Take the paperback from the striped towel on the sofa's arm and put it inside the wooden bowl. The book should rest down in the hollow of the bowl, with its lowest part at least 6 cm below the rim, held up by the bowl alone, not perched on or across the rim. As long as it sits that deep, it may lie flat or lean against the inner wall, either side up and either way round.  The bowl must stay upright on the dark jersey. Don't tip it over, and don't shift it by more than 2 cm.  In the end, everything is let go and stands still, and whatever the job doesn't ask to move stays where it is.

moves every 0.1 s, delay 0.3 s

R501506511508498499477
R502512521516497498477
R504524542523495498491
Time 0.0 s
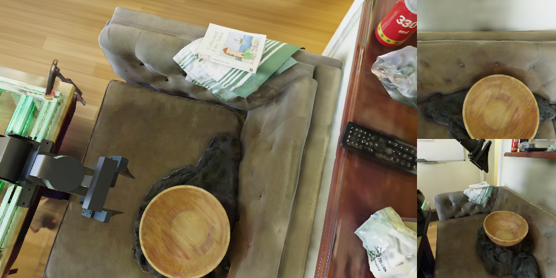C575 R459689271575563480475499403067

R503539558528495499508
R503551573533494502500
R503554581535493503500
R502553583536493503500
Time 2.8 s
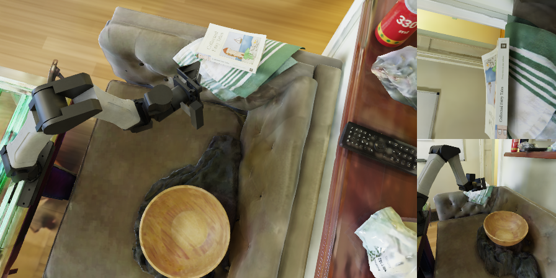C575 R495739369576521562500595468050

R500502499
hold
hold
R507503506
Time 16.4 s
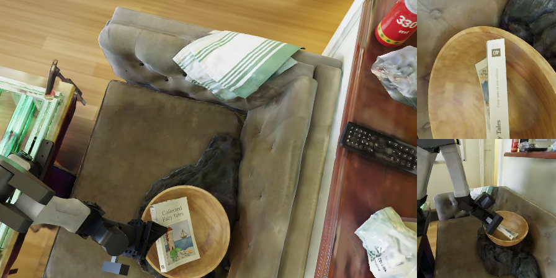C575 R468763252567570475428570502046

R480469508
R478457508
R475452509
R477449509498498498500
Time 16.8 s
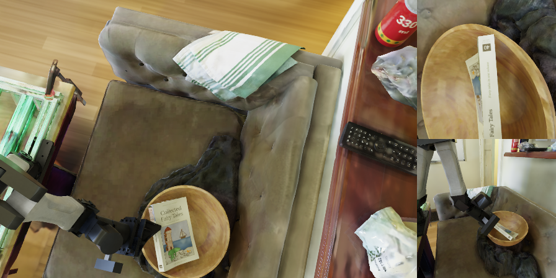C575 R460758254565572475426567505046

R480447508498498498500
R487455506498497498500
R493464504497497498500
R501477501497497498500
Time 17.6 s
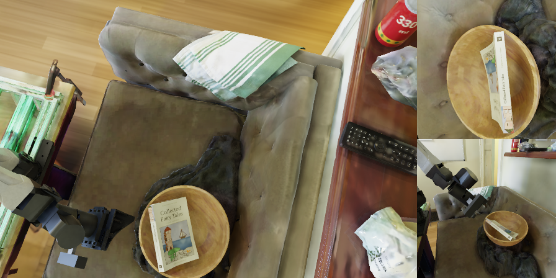C575 R449737259564573476426567505046

R506490497498498498500
R505492497
R503495498
R501498500
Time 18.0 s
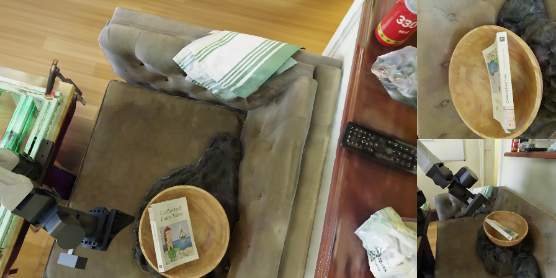C575 R450735258565572476427568504046

hold
hold
hold
hold
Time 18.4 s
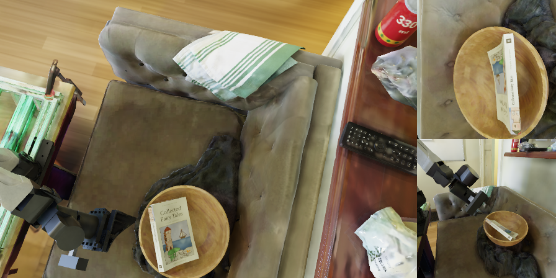C575 R450734258566571476427568503046

hold
hold
hold
hold
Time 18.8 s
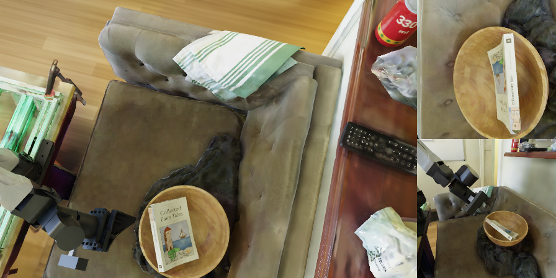C575 R450734258566571476427568503046

hold
hold
hold
hold
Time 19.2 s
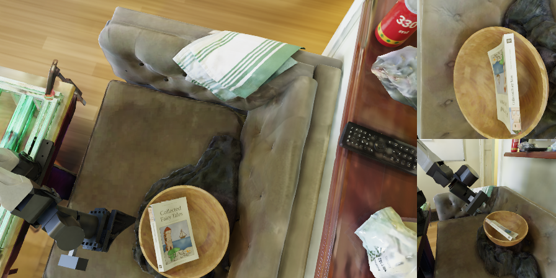C575 R450734258566571476427568503046

done
